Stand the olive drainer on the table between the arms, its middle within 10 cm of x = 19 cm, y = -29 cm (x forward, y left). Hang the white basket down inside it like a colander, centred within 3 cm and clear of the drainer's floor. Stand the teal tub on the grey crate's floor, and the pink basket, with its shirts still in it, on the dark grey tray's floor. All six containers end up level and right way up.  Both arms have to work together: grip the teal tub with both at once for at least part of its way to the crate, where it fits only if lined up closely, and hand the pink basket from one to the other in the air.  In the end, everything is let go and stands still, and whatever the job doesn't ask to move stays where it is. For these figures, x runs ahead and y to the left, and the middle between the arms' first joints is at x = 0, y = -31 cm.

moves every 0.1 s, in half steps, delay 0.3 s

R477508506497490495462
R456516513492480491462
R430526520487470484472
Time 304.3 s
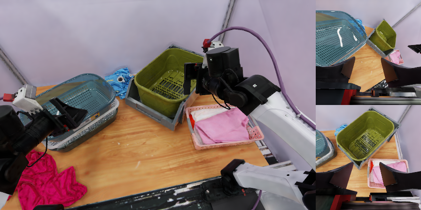C550 R535610367483546587599507516088 L431614337523525594586450492088

R413524524486460483500
R426500518494466487500
R425492517498462489500
R420490517498460487500
R432488514501466490500
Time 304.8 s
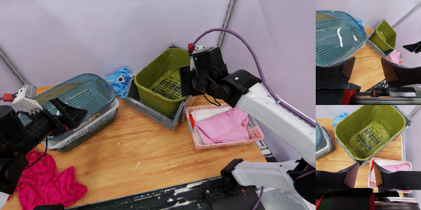C550 R527618370478556580597501526050 L431614337523525594586450492088

R426498518497462485500
R423504518496458483500
R435490517499466488500
R426498518500460486500
R426504515498458482500
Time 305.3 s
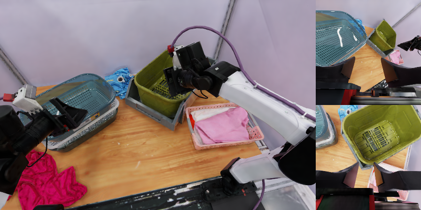C550 R516622374469563571590495544050 L431614337523525594586450492088

R437494513501464487500
R435498514503464486500
R446502509503468486500
R444494513504468488500
R448492513503472491500
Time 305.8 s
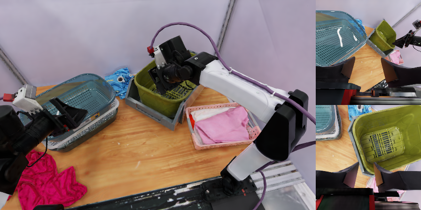C550 R505626379463570561579489561050 L431614337523525594586450492088

R458494509503476491500
R463492506503478493500
R464490504503480493500
R466490503504482495500
R469490504504482495500
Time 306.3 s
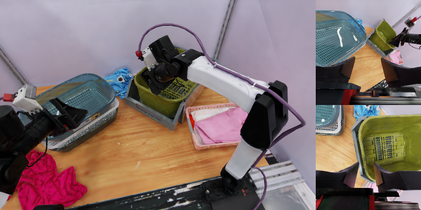C550 R498629382461574555569484571050 L431614337523525594586450492088

R468490502504482495500
R469490504504484495500
R471488503503486498500
R477486498503488501500
R482484498503490501500
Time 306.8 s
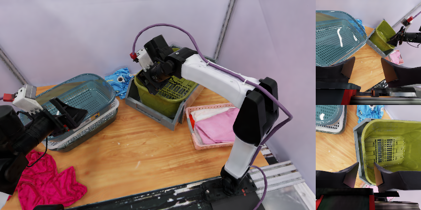C550 R495630383460576552562481576050 L431614337523525594586450492088

R484480498504492502500
R484480498504494502500
R483482499504494502500
R486484500504494502500
R489492498
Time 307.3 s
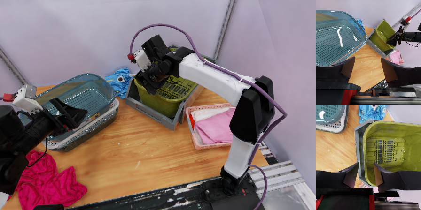C550 R493631384460577550560480578050 L431614337523525594586450492088

R496500498
hold
hold
hold
R502530503
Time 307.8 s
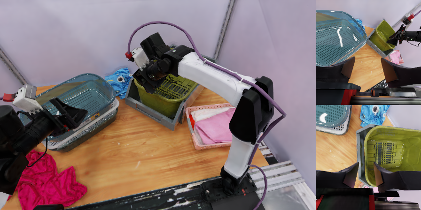C550 R491628384458575551558479579050 L431614337523525594586450492088

R503560508
R504568509
R507578514
R507570524506502506500
R508570531507504507500
R509560528506504506500
R508542531507504507500
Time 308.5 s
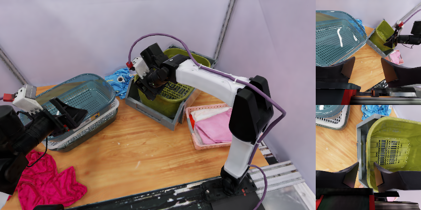C550 R492639382459578548556480580050 L431614337523525594586450492088

R504524528507504507500
R506518523506504506500
R507512517505504504500
R510510515
R512512511
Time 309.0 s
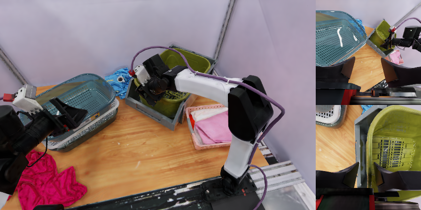C550 R492648384458577549556480580050 L431614337523525594586450492088

R514514510
R513510508500504500460
R507504507500502500460
R501496504501500502461
R497498499501500502488
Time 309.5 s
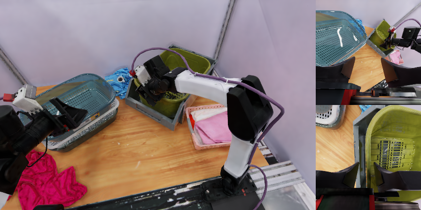C550 R493650386458576550557479580045 L431614337523525594586450492088

R499498498500500500492
R500498500502500499493
R500498500502500499493
R497488502503500498493 L478504503497490502472
R492478506507500496493 L453510505493480507472
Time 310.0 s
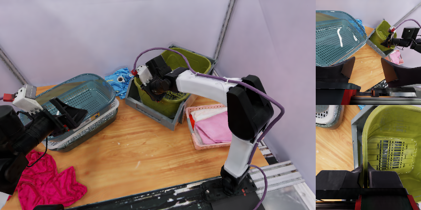C550 R493650386457575550558481579008 L431614337523525594586450492088

R490464507507500496493 L428514507489470509480
R489450509507500496493 L403516509486460512500
R488450508507500496493 L421506507489468512500
R487420506508500497493 L420498505490466514500
R486394507508500502493 L416492503490466514500
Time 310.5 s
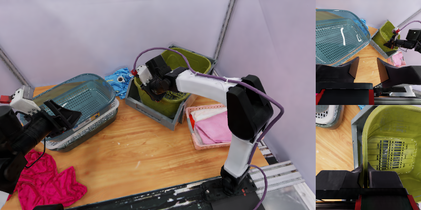C550 R493650386457576549558481579008 L426617337516529594587451501061

R486396512511500502493 L426488504494470513500
R486380512513500506493 L426484501494470513500
R487374506515500504493 L432484499494472513500
R488364501512500504493 L427486498493470512500
R488382503513500506493 L440482499495476511500
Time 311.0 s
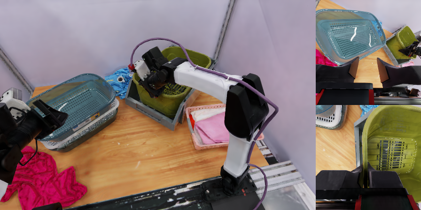C550 R492643385459579546557483580008 L412622338495540592587456524061

R488384496514500503493 L441484498495476511500
R492388488513500501493 L438484498494476509500
R491378482512502499493 L428484497492470510500
R494390487514502500493 L437484496494474509500
R493388478516502502493 L442484496494476509500
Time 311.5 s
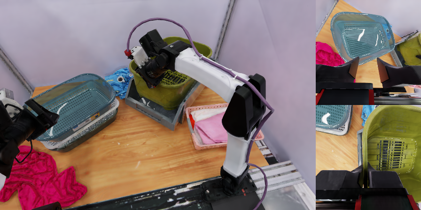C550 R490628385457578545557485580008 L403624338481546587583461539061

R496396469516504499493 L438484493494474509500
R492394462515506497493 L431484493491470508500
R494408470516506499493 L441482494494474509500
R506430484516506499493 L437484492493472507500
R522454500516508494493 L436486490492470506500
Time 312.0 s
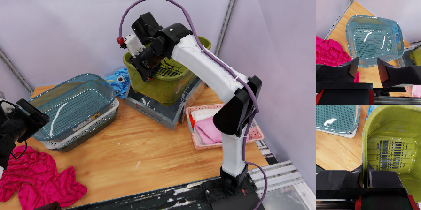C550 R485614379456578543556486582008 L393626337468551580577465553061

R528466510516510494493 L431486490492468506500
R523462516518510498493 L445484493495474503500
R518456519520508501493 L454488492498478504500
R516454521520508501493 L461488492499480503500
R515456519520508501493 L462488494499482503500
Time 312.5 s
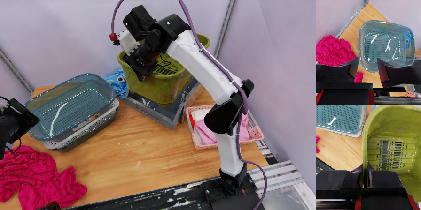C550 R483609374456580541555487583008 L383628336456557570569472566061

R511462517518506502493 L466490496499482503500
R509482513513504498493 L466488496501484504500
R503490505507500500493 L469486497502484503500
R498490501 L467486498502484503500
R497492499 L470486498502484503500
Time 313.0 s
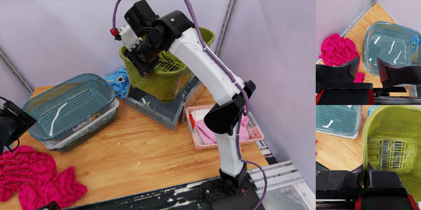C550 R485605376458577548558482579008 L379631335451560563564475573061

R496492498 L474484501502488503500
R498492497 L478480500505490504500
R499490496 L479476502505492504500
R499490496 L482474502506492506500
R499494496 L482474502506492506500
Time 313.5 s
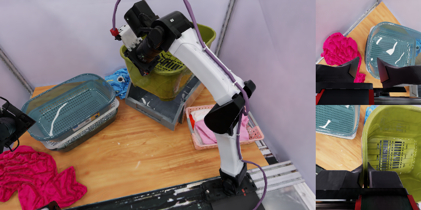C550 R485605377459576550558480579008 L377633334449562560560477576061

R498498497 L482474502506492506500
L485476503505494504500
R496504498 L488480503505496504500
R496504498 L494490502
R497504499
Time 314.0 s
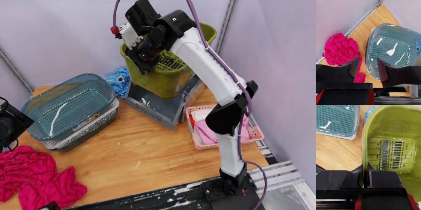C550 R486603376458575551558480579008 L375632334447561559559477577061

R497504499
R497504499
R497504499
hold
hold
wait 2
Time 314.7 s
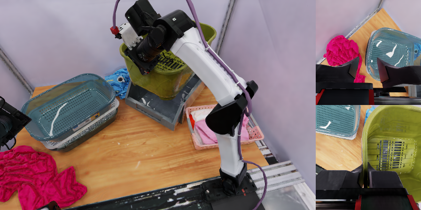C550 R485603376458575550558480579008 L374630334445559559558476578061

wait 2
R506502472499490498493
R511502440500480500493
R511498440500480500493
R512478425503474505493
R511464426507472510493
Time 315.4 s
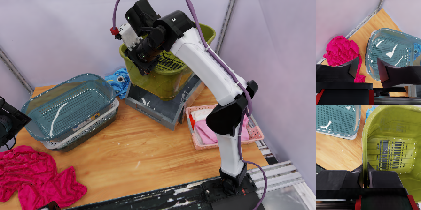C550 R485605375458576549556480580008 L374630334445559559558476578061

R516478420506468506493
R520488410502464503493
R517490410502462503493
R512492417502462503493
R514494416501460504493
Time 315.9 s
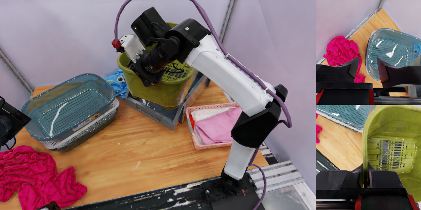C550 R489604360450577541543481588008 L374630334445559559558476578061

R515494413501458504493
R515496421501462504493
R515496418501460504493
R518498416499458503493
R519502427500462500493
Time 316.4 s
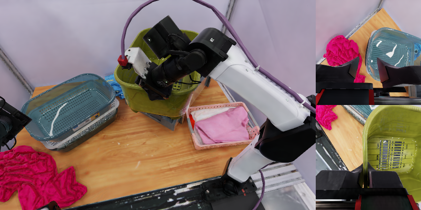C550 R493603343441576528522481596008 L374630334445559559558476578061

R522502421497458499493
R526506416497454499493
R521508431496460498493
R526508423496456498493
R526506420496452498493
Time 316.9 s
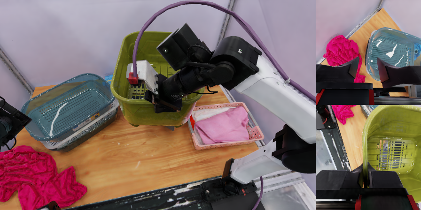C550 R497601329434574515501480598008 L374630334445559559558476578061

R528510412496446498493
R531512405495440496493
R529532413493442497493
R526554420493444497493
R516552444493460497493
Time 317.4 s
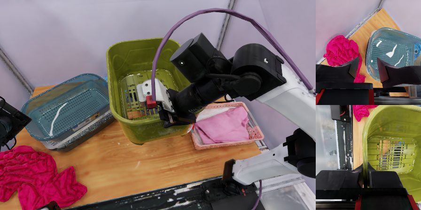C550 R503602315432574498476480595008 L374630334445559559558476578061

R505556453493464500493
R493556461496468505493
R492572459496466508493
R487548466496472508493
R482544466493472512493
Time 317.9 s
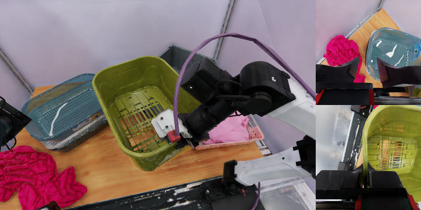C550 R510611304439577481452483586008 L374630334445559559558476578061

R476546471496470515493
R478566467496466515493
R481546467493472512493
R479546468491474511493
R476550468489476512493
